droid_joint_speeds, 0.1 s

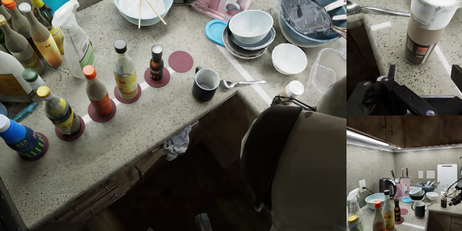R joints 21 26 -56 -141 113 130 40, 478 -256 59, 71 12 -69, 21 -98 4, 79. Camera 156 201 853, 37 -8 -92, -4 -100 7

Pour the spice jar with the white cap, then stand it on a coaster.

[0.04, 0.04, -0.03, 0.03, -0.01, 0.00, 0.03, 0.10]
